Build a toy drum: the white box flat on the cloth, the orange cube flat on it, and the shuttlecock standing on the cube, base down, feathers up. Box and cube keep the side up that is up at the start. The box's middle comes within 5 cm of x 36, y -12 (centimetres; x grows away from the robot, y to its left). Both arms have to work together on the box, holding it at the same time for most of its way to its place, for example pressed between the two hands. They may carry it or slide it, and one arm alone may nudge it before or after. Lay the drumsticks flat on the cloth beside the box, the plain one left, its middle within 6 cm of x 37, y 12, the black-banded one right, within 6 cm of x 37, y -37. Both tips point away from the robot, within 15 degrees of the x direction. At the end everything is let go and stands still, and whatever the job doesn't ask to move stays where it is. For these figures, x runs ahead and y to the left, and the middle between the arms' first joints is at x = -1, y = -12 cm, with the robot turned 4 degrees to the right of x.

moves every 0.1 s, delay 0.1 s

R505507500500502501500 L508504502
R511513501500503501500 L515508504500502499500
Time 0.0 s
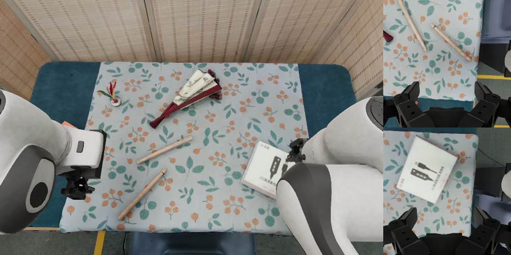C567 R562647275501600497499497400085e560558159 L438644279502600501500501400085e436559161

R520525501500506503500 L528514507500503499500
R527535500500508503500 L538520509500504498500
R531542500500509504500 L545525510499505498500
R532544500499509504500 L547528511499505498500
R532544500499509504500 L547529511499505498500
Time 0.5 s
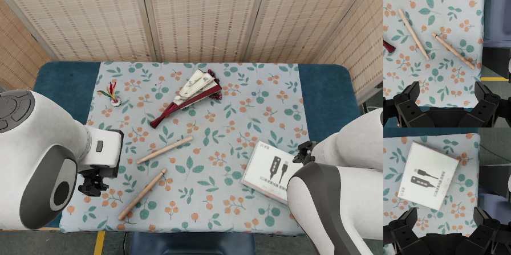C567 R569654276497600499490499400085e560557162 L447647282503600502495502400085e435558164

R532544500500508504500 L546529511499504498500
R532544500500508504500 L546529511498504498500
R532544500500508504500 L545528511498504498500
R532544500500508504500 L546527512498504498500
R532544501500508504500 L547526513498504498500
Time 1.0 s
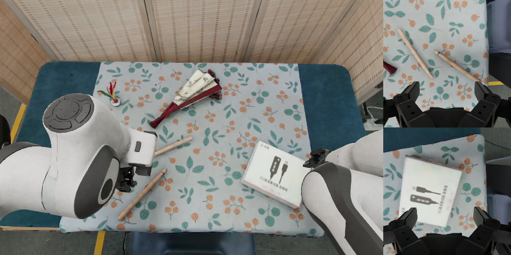C567 R582670277492600502477500403085e562553172 L464657285506600501487502401085e436554175

R531544501500509504500 L548525514498504498500
R530544501500509504500 L548525514498504498500
R530545501500509505500 L548525514498504498500
R530545501500509505500 L548526514498504498500
R531545501500509504500 L548526514498504497500
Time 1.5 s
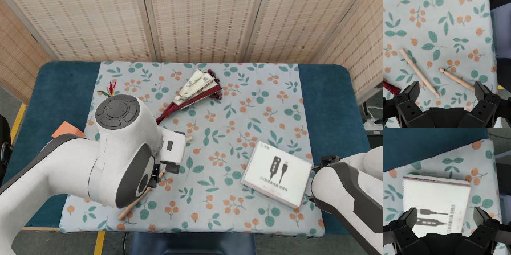C567 R592682277489599505466501406085e565551185 L478663289507600500481501402085e438551186

R532545501500508504500 L549527514498504497500
R529540503500507503500 L549527514498504497500
R526535504499506503500 L549527514498504498500
R517525505499503501500 L549527514498504498500
R510516505 L550527514498504498500
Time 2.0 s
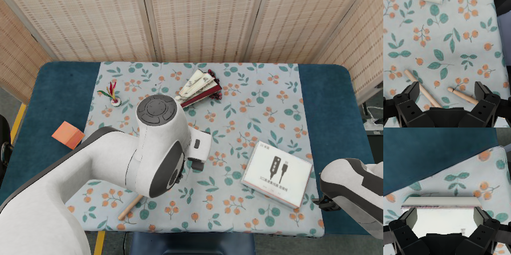C567 R602695277484598508456501410085e570551200 L494671293509600499475501403085e443551201

R504509505 L549528514498504498500
R501505504 L549528514498504498500
R500504503 L548529515498505498500
R500504502 L548529515498505499500
R501504501 L548529515499505499500
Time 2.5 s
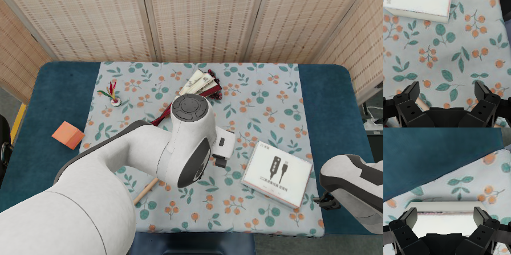C567 R604697278485598508455500411085e571552205 L512679297513599497468501405085e449554216

R501504501 L548529515499505499500
R501503501 L548529515499505499500
L548529515499504499500
L549529516499504499500
L547528515499504499500
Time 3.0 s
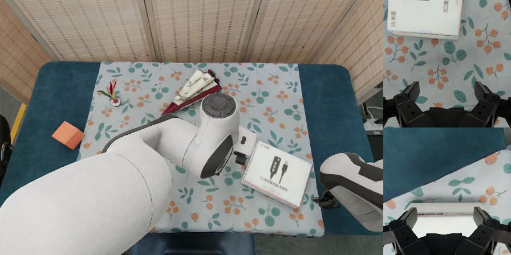C567 R604699278485599507456500410085e571552207 L527687300514599495462501408085e456559229

L537523513499503499500
L532522511499503499500
L528519511
L526517510500502499500
L524515508
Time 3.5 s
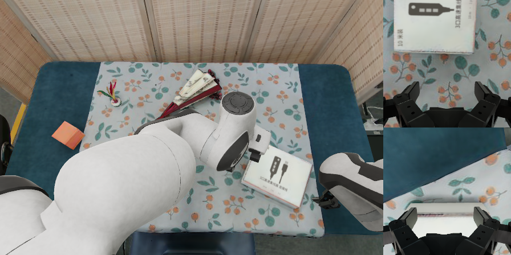C567 R604699278485599507456500410085e571552207 L537692303515599493458500409085e461565237

L519513506
L516512505500501500500
L514511505
L514511505
L514511505500501500500
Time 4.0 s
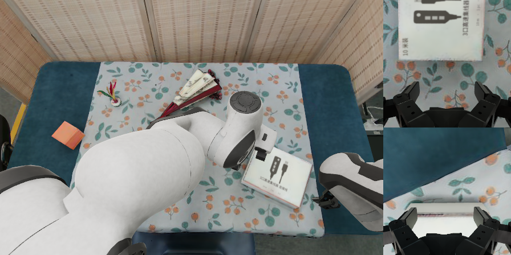C567 R604699278485599507456500410085e571552207 L542695305516598493457500410085e463568241

L514511504
L512511504
L509510503
L507508502
L505507502
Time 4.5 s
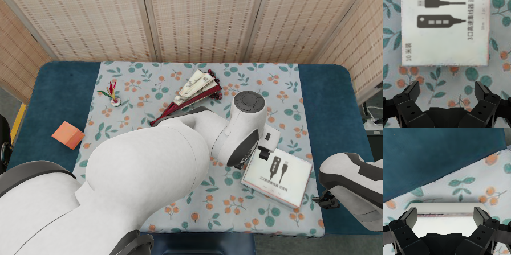C567 R604699278485599507456500410085e571552207 L545697306516598492456500410085e465570243

L504506501
L504506501
L503504501
L502503501
hold
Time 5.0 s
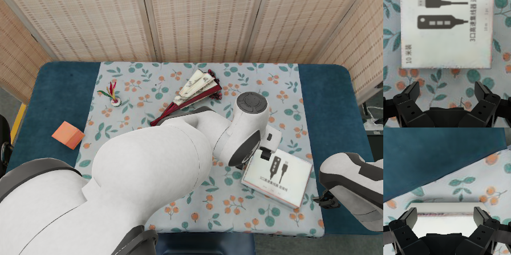C567 R604698278485599508456500410085e571552207 L547698306516598492456500410085e466571244

hold
L498499500
L498499500
L498499500
L498499500
L498499500
L498499500
L499499500
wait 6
L499499499
L499499499
L499499499
R501507499 L499506499
R501514499500499500500 L499514498
R501525500 L499524498
